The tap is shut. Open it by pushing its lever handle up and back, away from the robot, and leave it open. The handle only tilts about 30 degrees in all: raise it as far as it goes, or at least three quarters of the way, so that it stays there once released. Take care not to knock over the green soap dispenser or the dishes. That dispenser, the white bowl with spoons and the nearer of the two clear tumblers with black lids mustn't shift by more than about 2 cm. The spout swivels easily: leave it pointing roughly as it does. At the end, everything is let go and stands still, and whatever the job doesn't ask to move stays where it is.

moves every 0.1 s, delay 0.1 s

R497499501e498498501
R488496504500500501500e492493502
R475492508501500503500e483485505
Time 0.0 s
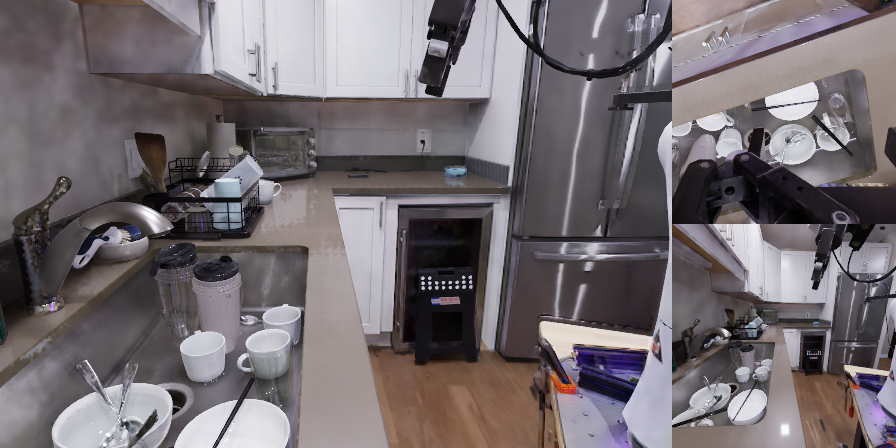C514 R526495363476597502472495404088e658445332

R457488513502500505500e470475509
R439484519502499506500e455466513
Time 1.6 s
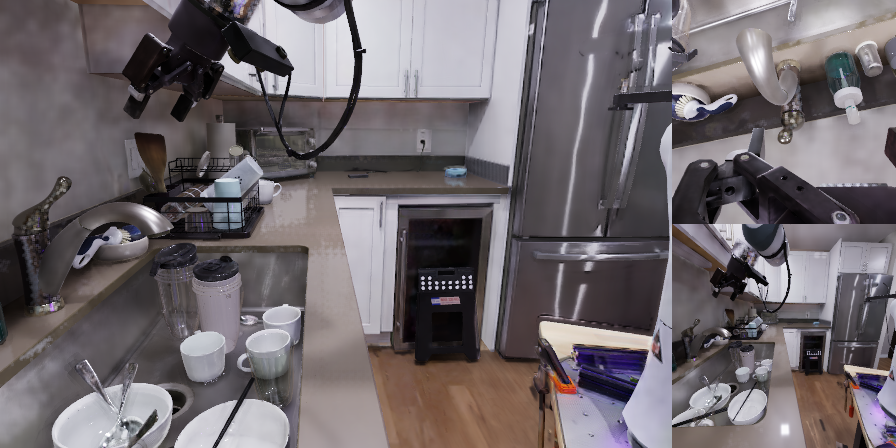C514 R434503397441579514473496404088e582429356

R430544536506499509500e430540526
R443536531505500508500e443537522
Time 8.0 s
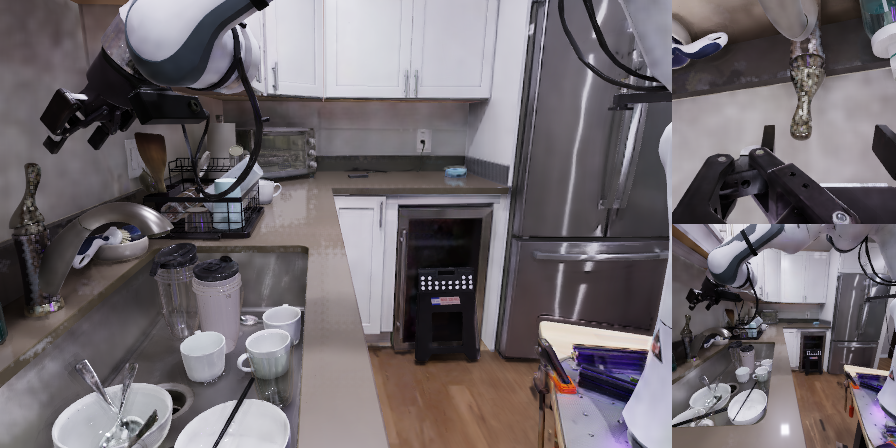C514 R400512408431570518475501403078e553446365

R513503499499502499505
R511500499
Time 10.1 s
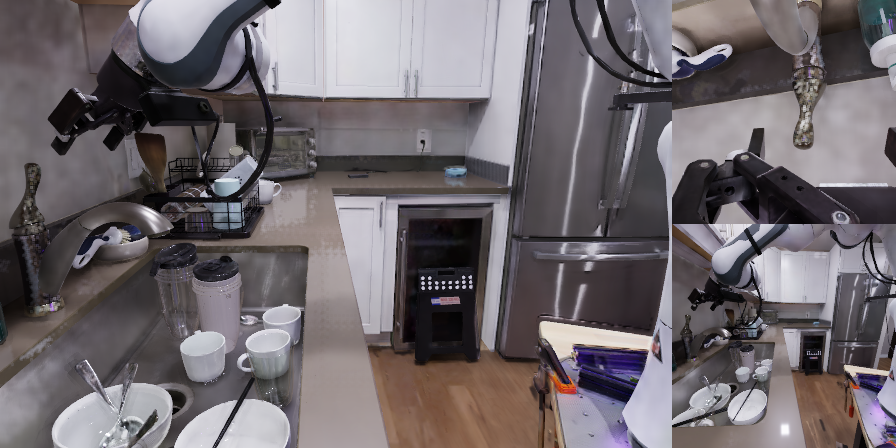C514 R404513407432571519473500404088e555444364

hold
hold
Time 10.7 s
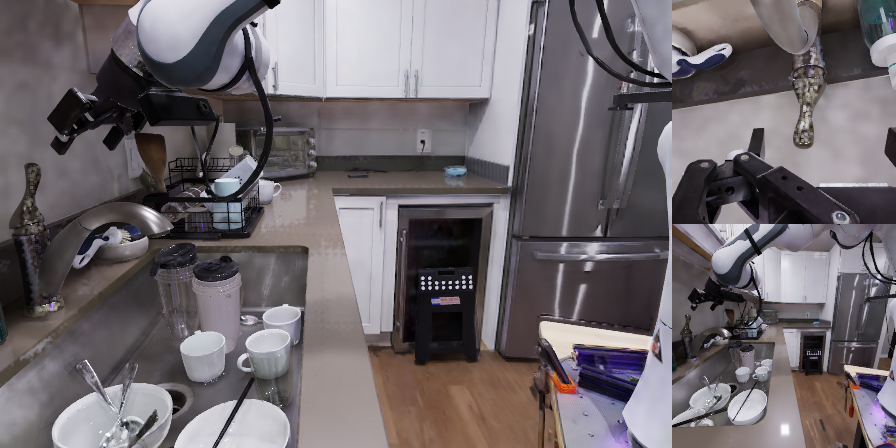C514 R404513407432571519473500404088e555444364

hold
hold
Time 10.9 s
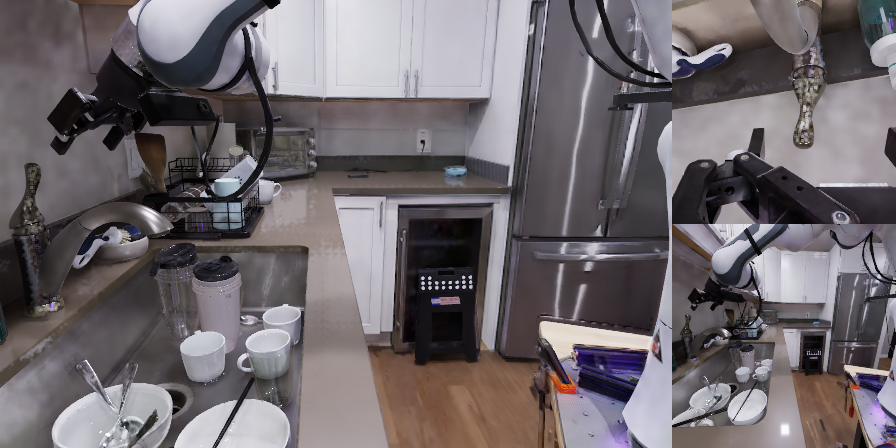C514 R404513407432571519473500404088e555444364

hold
hold
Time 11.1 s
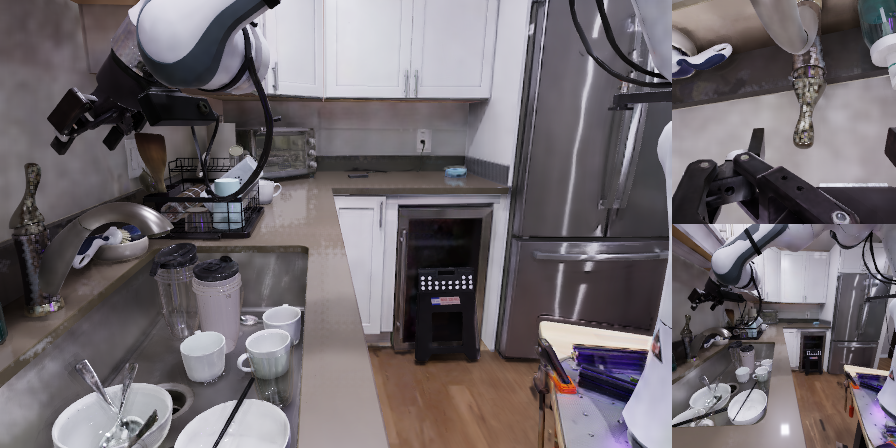C514 R404513407432571519473500404088e555444364

hold
hold
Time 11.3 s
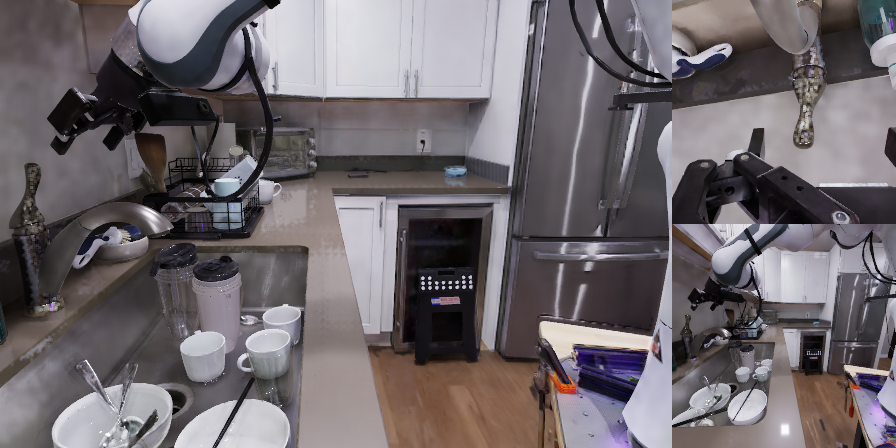C514 R404513407432571519473500404088e555444364

done
